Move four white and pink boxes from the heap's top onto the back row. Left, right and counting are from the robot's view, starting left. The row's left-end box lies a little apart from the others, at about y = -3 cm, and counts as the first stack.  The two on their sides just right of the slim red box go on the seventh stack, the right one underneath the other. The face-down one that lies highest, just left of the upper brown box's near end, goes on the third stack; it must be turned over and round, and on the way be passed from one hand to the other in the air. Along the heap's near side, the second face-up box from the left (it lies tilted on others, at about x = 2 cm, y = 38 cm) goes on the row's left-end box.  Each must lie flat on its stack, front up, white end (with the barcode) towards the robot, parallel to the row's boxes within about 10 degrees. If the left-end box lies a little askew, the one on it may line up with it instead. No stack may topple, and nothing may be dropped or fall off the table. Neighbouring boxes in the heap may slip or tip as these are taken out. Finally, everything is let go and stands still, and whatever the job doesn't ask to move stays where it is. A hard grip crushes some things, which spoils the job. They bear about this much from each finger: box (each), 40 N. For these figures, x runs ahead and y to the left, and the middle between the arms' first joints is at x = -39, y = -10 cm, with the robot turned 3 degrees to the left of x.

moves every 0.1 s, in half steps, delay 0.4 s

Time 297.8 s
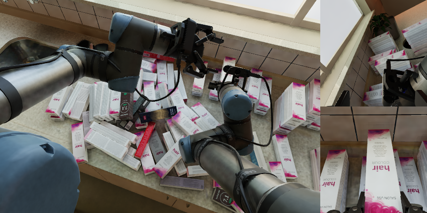C560 R570672376522566572596500471046 L549616360594535501482549415088

R519520499
R512520498
R507520497
R504518499
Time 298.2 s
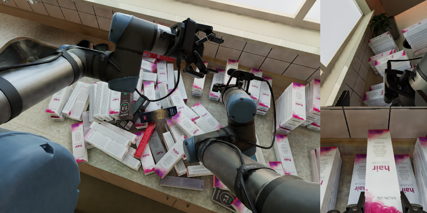C560 R575676376522566572596500471046 L549616360594535501482549415088

R502512499
R500504500500500500514
R500500500500500500514
R498494494500500500514
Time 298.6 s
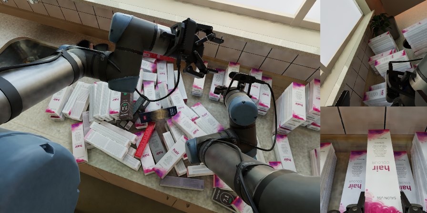C560 R577679376522566572596500471046 L549616360594535501482549415088

R497488491500500500508
R490460467
R486436452
R480416435500500500528
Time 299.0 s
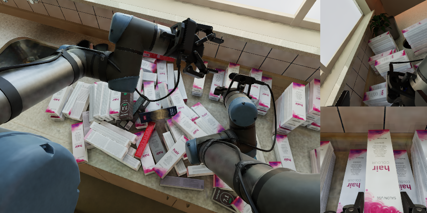C560 R577680376522566572596500471056 L549616360594535501482549415088

R480414435500500500528
R486442456500500500526
R493472481500500500512
R500498500
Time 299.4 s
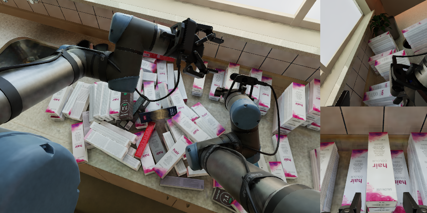C560 R575673370522566572596500471061 L549616360594535501482549415088

hold
hold
hold
hold
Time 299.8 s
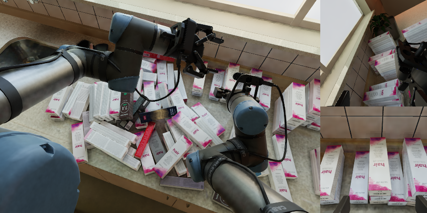C560 R573664363522566572596500471088 L549616360594535501482549415088

hold
hold
hold
hold
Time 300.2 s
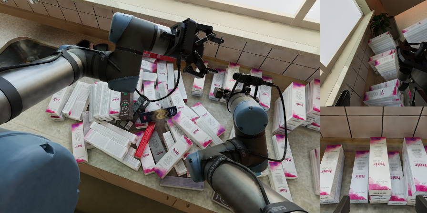C560 R573664363522566571596500471088 L549616360594535501482549415088

hold
hold
hold
hold
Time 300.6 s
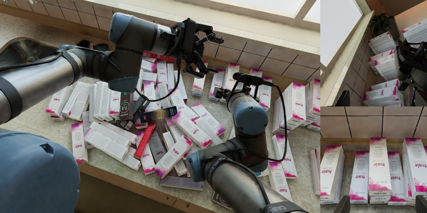C560 R573664363522566572596500471088 L549616360594535501482549415088

hold
hold
hold
hold
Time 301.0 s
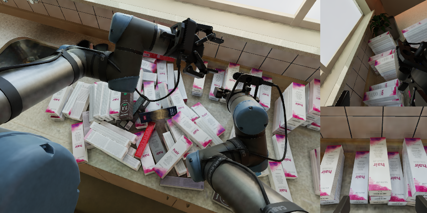C560 R573664363522566572596500471088 L549616360594535501482549415088

done
